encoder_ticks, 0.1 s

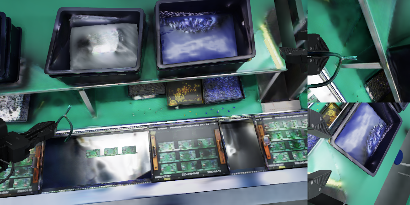R joints 1 -113 -30 -99 -96 60 24, 522 -368 525, 62 30 -72, 54 -83 12, 68. L joints 75 72 78 -119 71 42 -28, 426 390 266, 57 -42 -70, -55 -84 6, 8. Camera 217 40 997, 34 -3 -94, -10 -100 0
2065,757,1701,916,958,2731,2322,68,2899,2871,2938,691,2853,2523,1730,8

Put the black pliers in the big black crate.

2065,757,1701,916,958,2731,2322,68,2858,2901,3026,626,2958,2647,1777,0
